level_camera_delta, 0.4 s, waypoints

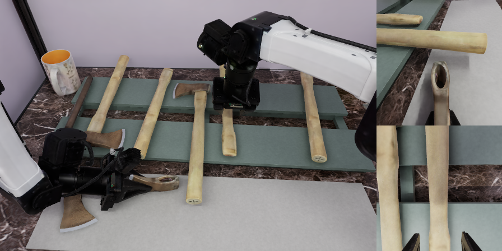R 103 460 520, 1 95 31, 100 1 -7, 47. L -100 533 352, 90 40 17, 16 5 -99, 13. Camera 562, -1 70 71, 100 1 0

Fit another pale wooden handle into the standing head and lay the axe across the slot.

R494526510500500499501 L497505494495501502487
